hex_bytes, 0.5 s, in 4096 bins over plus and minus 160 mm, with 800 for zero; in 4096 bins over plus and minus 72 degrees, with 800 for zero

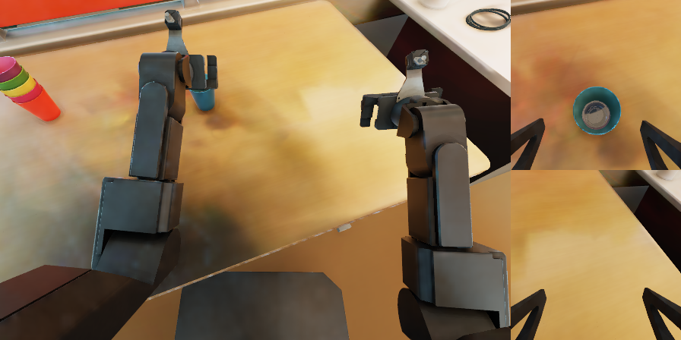R 299 374 385, 9 54 84, 99 -14 -2, 99. L -155 365 473, 1 62 78, 100 -1 -1, 99. Base. Camera 508, 0 87 49, 100 0 0

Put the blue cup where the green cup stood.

8008008008008008000287F58026B57FA8617FD003800800800
